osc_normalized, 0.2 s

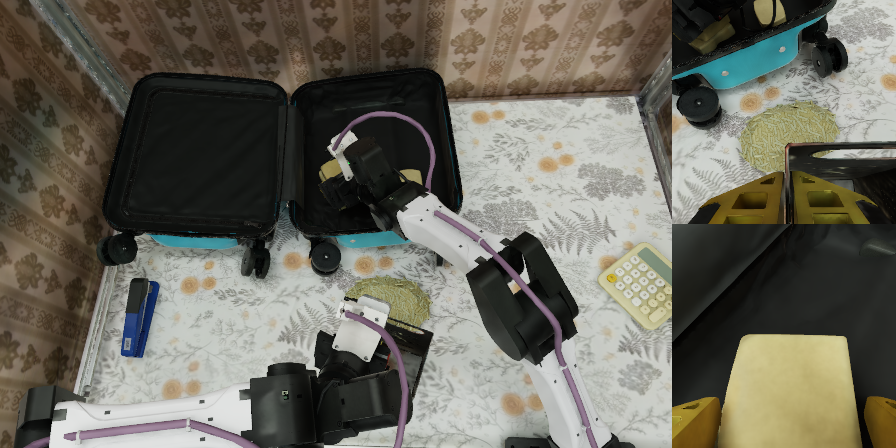R 502 74 78, 63 45 -63, 60 -80 3, 71. L 168 19 201, 73 -24 -64, -32 -95 -1, 2. Camera 14 -12 898, 41 11 -90, 5 -99 -10

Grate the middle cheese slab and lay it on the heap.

[0.001, -0.002, -0.007, -0.003, 0.005, 0.001, -0.51, -0.001, -0.002, 0.001, 0.000, 0.000, 0.000, 1.00]
